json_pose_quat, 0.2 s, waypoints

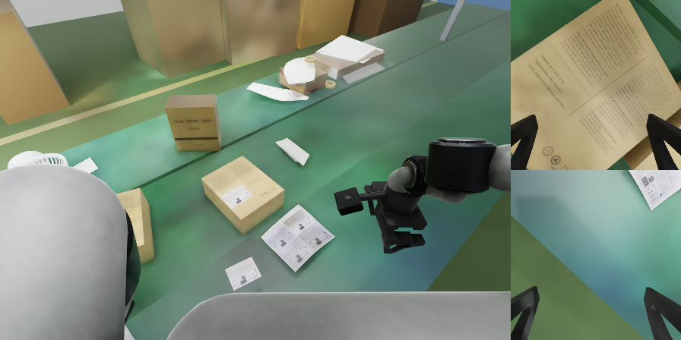R 339 -197 234, -4 -3 -100, 100 -4 -3, 89. L 290 623 152, 28 29 -91, 93 -30 20, 90. Base. Camera 63 59 693, 70 1 -71, 0 -100 -1
{"right": {"position": [0.339, -0.197, 0.234], "rotation": [0.003, -0.722, -0.691, 0.022], "gripper": 0.089}, "left": {"position": [0.290, 0.623, 0.152], "rotation": [0.030, -0.778, -0.593, -0.206], "gripper": 0.090}, "base": [0.000, 0.000, 0.000]}

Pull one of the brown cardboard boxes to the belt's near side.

{"left": {"position": [0.292, 0.625, 0.147], "rotation": [0.018, -0.780, -0.591, -0.206], "gripper": 0.089}}
